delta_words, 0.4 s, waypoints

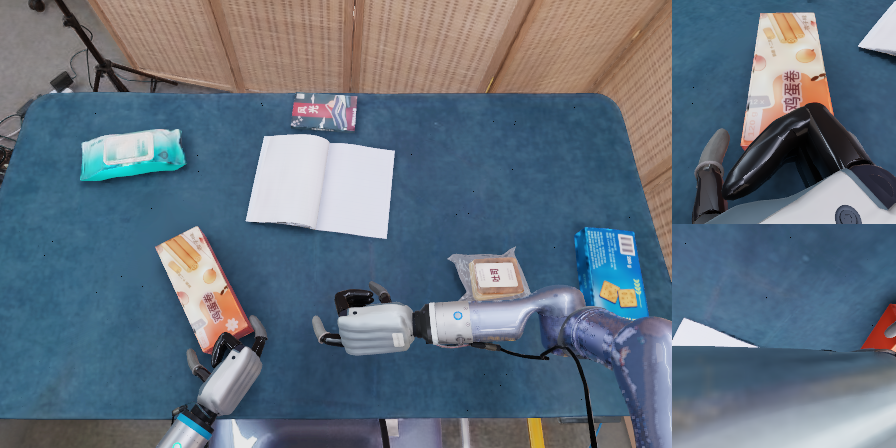R 23 701 144, -26 87 42, -86 -1 -52, 96, tips -34 69 137, -44 151 145, -40 75 88, -58 70 83, -71 71 70. L -196 781 101, -40 64 65, 86 1 51, 105, tips 6 67 140, 16 161 144, 25 77 92, 37 78 76, 51 81 63. Camera 833, 1 93 38, 100 -1 0

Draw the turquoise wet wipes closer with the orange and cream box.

R right 0 tipaway 0 open 7t500500500i500500500 L left 1 down 10 away 4 tipaway 0 open 1i500500500
